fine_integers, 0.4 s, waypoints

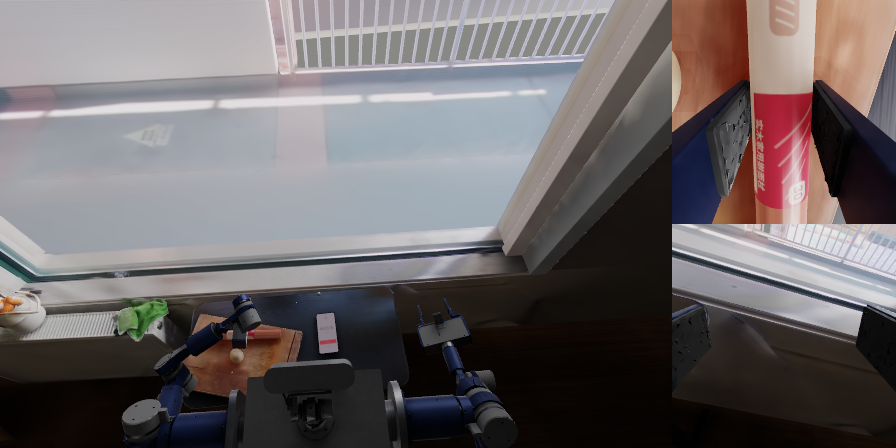R 384 -397 132, 92 0 -40, 11 -96 24, 86. L 360 289 43, 1 21 -98, 100 -4 0, 31. Camera -107 -48 1383, 57 -2 -82, -6 -100 -2
38379,-39706,13187,24932,3423,16283,8600,36033,28920,4321,-21533,-20713,-2293,3059

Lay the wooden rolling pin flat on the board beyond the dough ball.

38380,-39720,13187,24927,3425,16279,8600,35992,28784,5122,-21432,-20781,-2281,4956
